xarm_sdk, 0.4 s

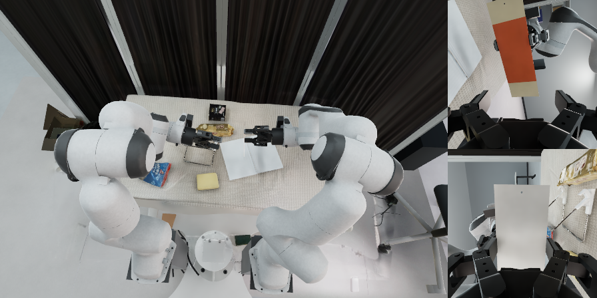R 454 -115 200, 0 99 -11, -3 -11 -99, 64. L 393 3 224, -11 -98 -16, -15 -14 98, 85. Camera -122 -34 1190, 45 1 -89, 7 -100 2
right.set_servo_cartesian([454.0, -114.9, 199.9, -96.0, 1.6, -0.2])
right.set_gripper_position(638)
left.set_servo_cartesian([393.0, 3.2, 224.4, 99.3, -7.8, -7.8])
left.set_gripper_position(849)

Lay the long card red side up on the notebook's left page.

right.set_servo_cartesian([444.9, -95.9, 210.5, -89.6, 0.0, 1.0])
right.set_gripper_position(537)
left.set_servo_cartesian([396.8, -16.2, 217.3, 93.9, -4.0, -2.6])
